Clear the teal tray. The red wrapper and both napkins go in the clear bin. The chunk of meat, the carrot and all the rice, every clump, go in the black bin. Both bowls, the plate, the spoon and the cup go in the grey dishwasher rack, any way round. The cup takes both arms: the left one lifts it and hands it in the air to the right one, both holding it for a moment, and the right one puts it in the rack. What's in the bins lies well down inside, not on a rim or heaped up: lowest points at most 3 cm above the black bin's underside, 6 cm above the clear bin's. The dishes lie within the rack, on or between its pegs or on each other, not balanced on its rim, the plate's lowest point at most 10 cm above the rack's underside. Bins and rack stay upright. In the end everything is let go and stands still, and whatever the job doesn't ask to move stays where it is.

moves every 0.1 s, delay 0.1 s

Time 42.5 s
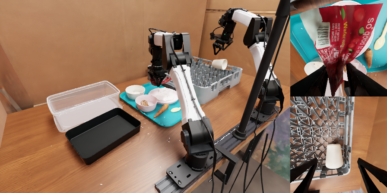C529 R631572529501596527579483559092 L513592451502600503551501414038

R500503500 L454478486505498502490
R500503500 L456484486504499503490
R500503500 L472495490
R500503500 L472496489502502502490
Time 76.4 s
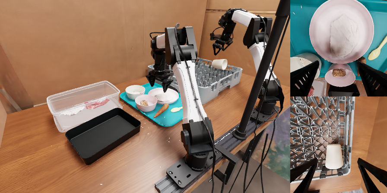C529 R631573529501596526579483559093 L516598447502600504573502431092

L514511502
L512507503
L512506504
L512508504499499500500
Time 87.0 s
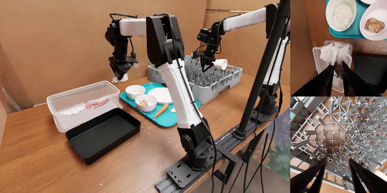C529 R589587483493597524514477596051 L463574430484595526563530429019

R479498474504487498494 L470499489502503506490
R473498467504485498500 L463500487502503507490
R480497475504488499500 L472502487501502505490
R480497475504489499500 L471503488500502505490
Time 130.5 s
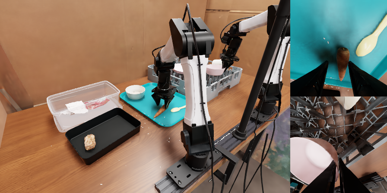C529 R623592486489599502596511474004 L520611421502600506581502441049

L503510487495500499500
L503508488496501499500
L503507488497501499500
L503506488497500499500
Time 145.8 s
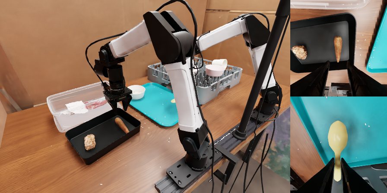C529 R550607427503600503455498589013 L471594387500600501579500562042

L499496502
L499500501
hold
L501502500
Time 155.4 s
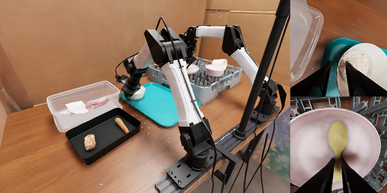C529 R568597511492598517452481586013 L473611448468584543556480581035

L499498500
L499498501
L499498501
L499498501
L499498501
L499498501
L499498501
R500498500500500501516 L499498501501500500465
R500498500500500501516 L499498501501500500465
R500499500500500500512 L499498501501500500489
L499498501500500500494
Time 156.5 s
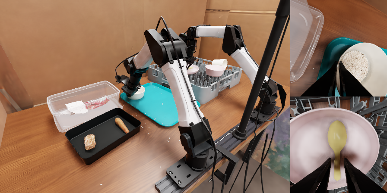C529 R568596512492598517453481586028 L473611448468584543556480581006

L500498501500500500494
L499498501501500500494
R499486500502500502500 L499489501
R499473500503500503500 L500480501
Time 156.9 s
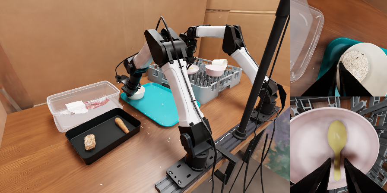C529 R568596512492598517453481586028 L473611448468584543556481581006

R498456501507500505500 L499464502
R496442504511500508500 L498449503
R497443503512500509500 L496442507505500503494
R498451502510500508500 L495437510508500504494
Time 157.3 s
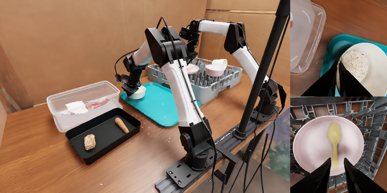C529 R568585512488597523454474585028 L474607446471588537555484582006

R499473501506500504500 L495449509508500504494
R498491502 L497463506507499503494
R498501502 L498475504505499502494
R498502502 L499478503504499502494
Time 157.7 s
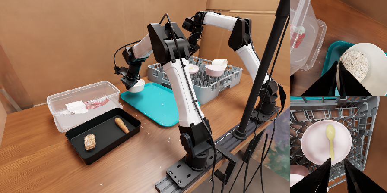C529 R567574512483594530455466583028 L473599447469586540556482581006

R498502502 L498478504505499502494
R498502502 L498477504505499502494
R498502502 L498479504505499502494
R499502502 L499482503504500502494
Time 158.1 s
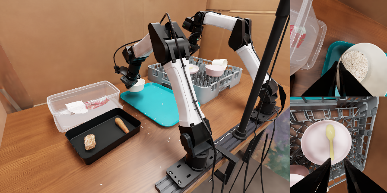C529 R567574512483594530455465582028 L473597447469586541556482581006

R499504501 L499491502
R499504501 L500499501
R499504501 L500503500
R499504501 L500503500
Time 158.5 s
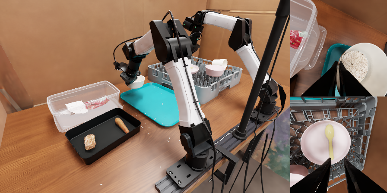C529 R567573512482593531455465582028 L473592448467584543556480580006

R500507500 L501503500
R500507500 L501503500
R500507500 L500503500
R500506500 L500503500
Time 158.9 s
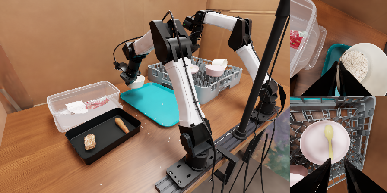C529 R567573513482593531455464582028 L473592448467584543556480580006

R500503499 L500503499
L500503500
L501503500
L501503500
R511491499 L503501485497502500494
R522483500500501501500 L506499470495505501494
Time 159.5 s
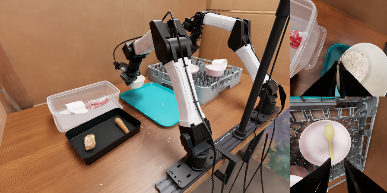C529 R567575513483594530455466582028 L473593448467584543556480580006

R527478501 L509498462494507501494
R534473500502504502510 L508492459494509503494
R537470496503506503510 L506491455494510503494
R539469495504507504505 L507494451492511503494
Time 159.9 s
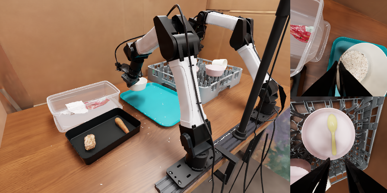C529 R576574513487595528457469585035 L476591438468585541561485578006

R529473497504506504500 L506498461493509501494
R530479496503507504510 L507501461492510501494
R532485495502508503510 L508503457492511501494
R539486494501510503505 L509503449491512500494
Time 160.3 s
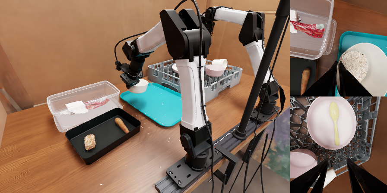C529 R587570513488594531464467587044 L477588427468586539567492574006

R531483496503509503500 L507501461493511500494
R530482496503509503511 L506502462493512500494
R533484495503510503511 L507506458492513499494
R540485495502512503505 L507507450491514499494
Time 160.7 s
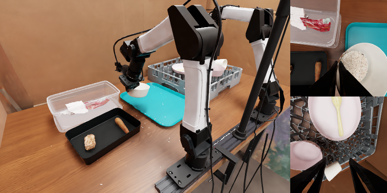C529 R598569512491595531471468590055 L477586414469588536573498569006

R532485496503511503500 L506505461493513499494
R530484496503511503510 L503505463494514499494
R532486495503511503510 L502508460493516498494
R540486495503513503505 L500509453492517498494
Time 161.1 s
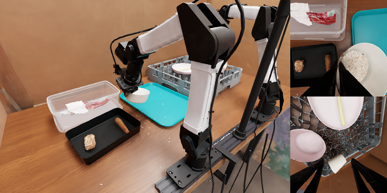C529 R609568512494595532480468593064 L476585402470590533579503562006

R532486495503511502500 L502508464494515498494
R530485495503511502511 L498507468495516498494
R532487494503511502511 L493508467495518497494
R540488494502513502505 L488509462494519497494
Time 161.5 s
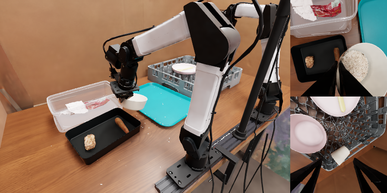C529 R621567511497595532490467594074 L472586390473591530585507553006

R532487494503511502500 L492507473496517498494
R530487494503510502510 L486506480497518498494
R532488493502511502510 L479505481498518497494
R539487493502512502505 L471506478498518497494
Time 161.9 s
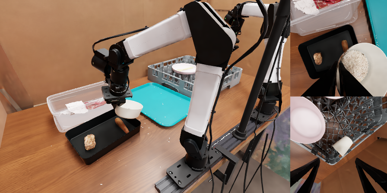C529 R632566511501594533500467594084 L466586379477593528590510542006

R530488492502510502500 L479507484499516497494
R523488492503508502507 L479507486499516497494
R519488492503507502507 L475508486500516497494
R522489492502508502500 L468509482500516498494
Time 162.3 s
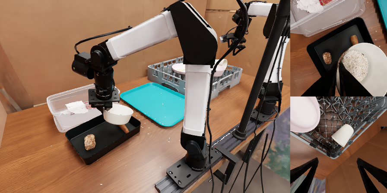C529 R643565510504594533510467594091 L456586372480594528595511531006

R518490493502506502500 L477509486501514497495
R509490494502504502500 L477510488501514497494
R502489495503502502500 L473510489502514497494
R499489495503501502500 L467512486502513497494
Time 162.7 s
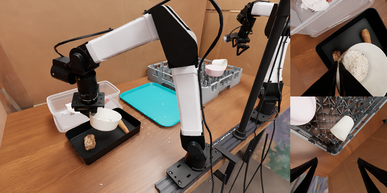C529 R648565510506595532515467593092 L445587367482594528597512520006

R499490495503501502500 L476512489502511497494
R499490495503501502500 L476512489502511497494
R499490495503501502500 L473512489502512497494
R499491496 L466513486502512498494
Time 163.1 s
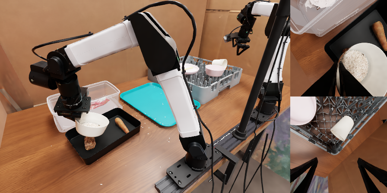C529 R648564509506594533515467593092 L434588362484595528598513512006

R499495497 L476514489502510498494
L486510494497509503495
L494505499491508508494
L499501501486506512495
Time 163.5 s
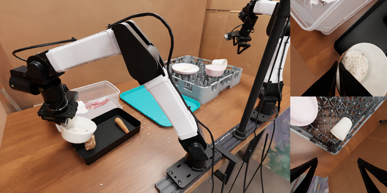C529 R648562508505594535515465592092 L424589358482594528598517505006

L509499501483504513494
L515493502481503514494
L515489500481501516494
L516493498480499515495
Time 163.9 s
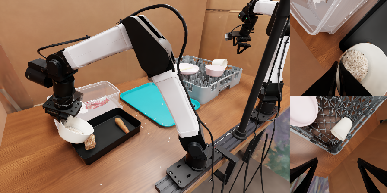C529 R648562508504594534516465592092 L423588361465593515593536496006

L517497498479498515495
L517500497479497515495
L517500496479496515495
L517499495478496515494
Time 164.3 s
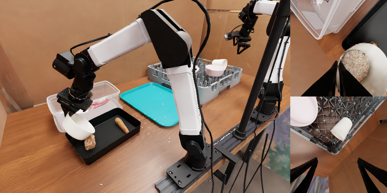C529 R648562508504594534516465592092 L427585365447585500584553487006

L517498495478496516494
L518500496478496517495
L519501495477496517495
L520501495476496516495
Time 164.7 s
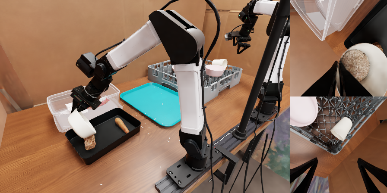C529 R648562508504594534516465592092 L431584370430570486571567478006

L520500494475495516495
L520498494475495517495
L520499493475495516495
L517503489478495509495
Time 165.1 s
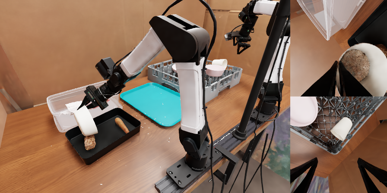C529 R648562508504594534516465592092 L435583374416549476555577468006

L516507488479495506495
L514510490480495505495
L516514493480496504495
L516517493480497502495
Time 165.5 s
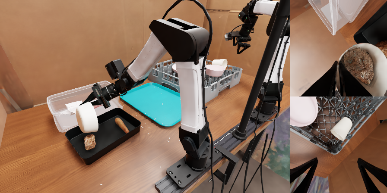C529 R648562508504594534516465592092 L438579376411533469544581461006

L515517492480497501495
L515517493480497500495
L515519494480497500495
L513520493482497497495
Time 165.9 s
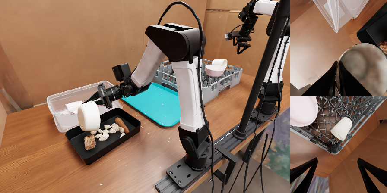C529 R648562508504594534516465592092 L440578377408520466535582456006

L511521491483497493495
L509519491487498493495
L507517493490498495495
L507518493492499495495
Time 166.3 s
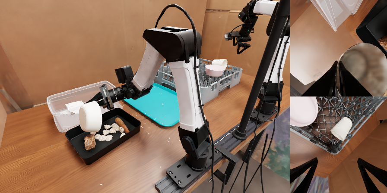C529 R648562508504594534516465592092 L441579377409517462535579450006

L507519494492499495495
L505515495494499495495
L503508498497500497495
L501503499
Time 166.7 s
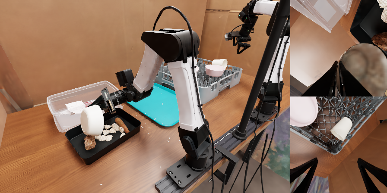C529 R648562508504594534516465592092 L443583376410518461539574445006

hold
hold
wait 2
L499496500505500496495
L497492500509500491495
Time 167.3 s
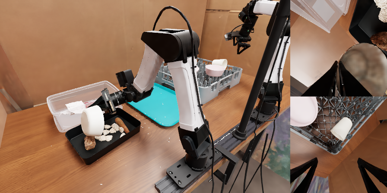C529 R648562508504594534516465592092 L444585375411520460542570443006

L490476504520499492495
L482458512532498497495
L484457513536497498495
L490464514536497496495
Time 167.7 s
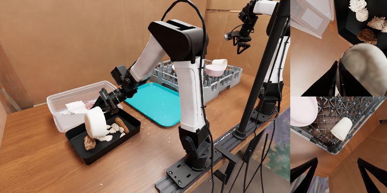C529 R648562508504594534516465592092 L444585374417540460556561444006

L505469522534499498495
L515470529533500501495
L521471530530500503495
L525471534529501504495
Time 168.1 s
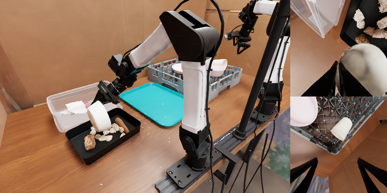C529 R648562508504594534516465592092 L448580377422555470563566460006

L527471534528500504495
L528470533527500504495
L518473525523499504495
L519474525523498503495
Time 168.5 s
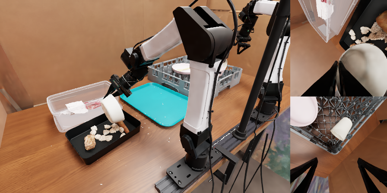C529 R648562508504594534516465592092 L459577385422560482563572471006

L523474526522499502495
L530473532524500501495
L520473526522499502495
L520475525523498501495
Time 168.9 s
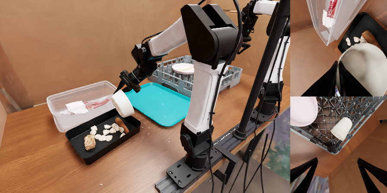C529 R648562508504594534516465592092 L468575392423563492563575479006

L524477526523498499495
L532477530524499498495
L521477524521498499495
L522478524522497498495
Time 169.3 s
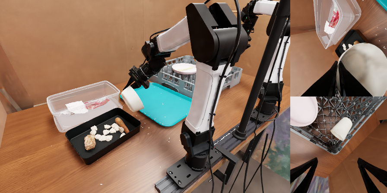C529 R648562508504594534516465592092 L477573398425566501565575489006

L526479525522497496495
L532480531524498494495
L534480532525498493495
L535481532525497492495
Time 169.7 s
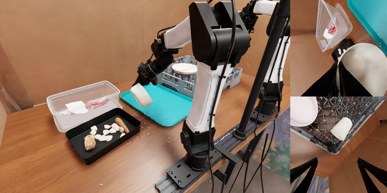C529 R648562508504594534516465592092 L487572405428568510569573498006

L535483531524497491495
L535484532524496490495
L536486531522496489495
L537488532521496488495
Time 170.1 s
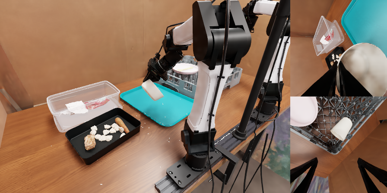C529 R648562508504594534516465592092 L499571413433571523574566511006

L525490524515496491495
L525491523514496489495
L529491526514496488495
L536490532516497486495
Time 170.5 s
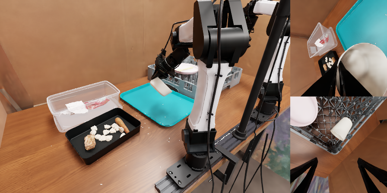C529 R648562508504594534516465592092 L508570419439573530579558520006

L527491524513497489495
L527491523512497488495
L530491526513497487495
L538490531514497485495
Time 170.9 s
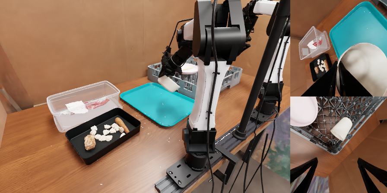C529 R648562508504594534516465592092 L517571426446576537584547526006

L528491523511497488495
L528491524511497487495
L531492526510497486495
L538492531511497485495
